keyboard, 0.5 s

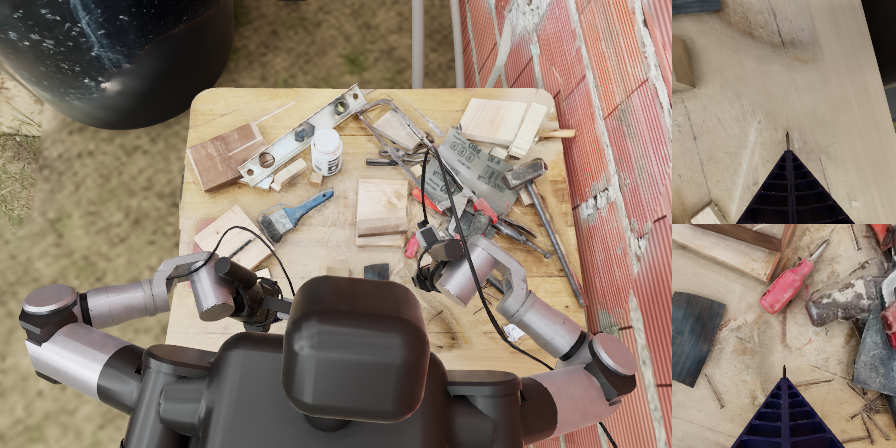R 234 1235 269, -11 97 24, 92 0 40, 2. L -111 1258 173, 45 89 -11, -25 1 -97, 2. Camera 1302, 1 95 30, 100 -1 0

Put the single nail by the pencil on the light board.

R> a33 r13 w60 e8 x2 L> x2
